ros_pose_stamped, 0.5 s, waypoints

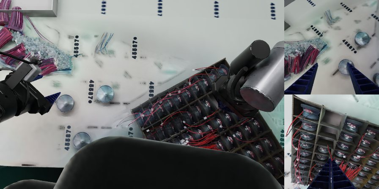R 299 -197 113, 1 4 -100, -57 -82 -4, 4. L 290 285 97, 52 -35 -78, -57 -82 -1, 71. Camera 142 -1 895, 20 3 -98, 15 -99 0
right_pose: {position: {x: 0.2985, y: -0.1969, z: 0.1128}, orientation: {x: -0.954, y: 0.299, z: -0.001, w: 0.020}}
right_gripper: {position: 0.0035}
left_pose: {position: {x: 0.2898, y: 0.2848, z: 0.0970}, orientation: {x: 0.900, y: -0.282, z: 0.317, w: 0.095}}
left_gripper: {position: 0.0708}

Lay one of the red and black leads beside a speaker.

right_pose: {position: {x: 0.3141, y: -0.0453, z: 0.1147}, orientation: {x: -0.990, y: 0.121, z: 0.000, w: 0.065}}
right_gripper: {position: 0.0000}
left_pose: {position: {x: 0.3313, y: 0.3659, z: 0.1449}, orientation: {x: 0.915, y: -0.130, z: 0.378, w: 0.051}}
left_gripper: {position: 0.0718}
